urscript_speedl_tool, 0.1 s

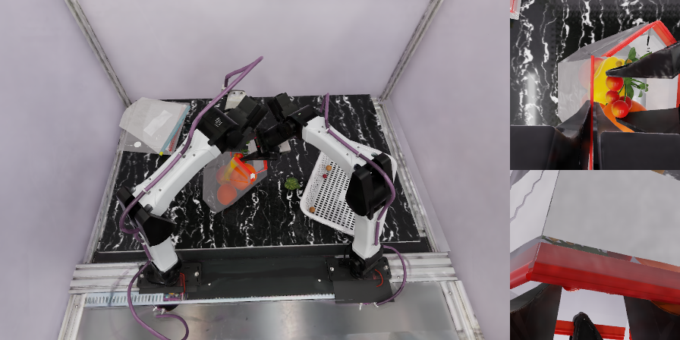R -42 725 500, -73 68 -5, 29 24 -92, 54. L -72 664 491, -14 71 69, 99 12 7, 1. Camera 954, 0 86 51, 100 0 0

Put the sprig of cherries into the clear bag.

speedl(in_tool([0.000, 0.000, 0.000, 0.00, 0.00, 0.00]), a=5) # right
rq_move(218) # right
speedl(in_tool([0.000, 0.000, 0.000, 0.00, 0.00, 0.00]), a=5) # left
rq_move(255) # left
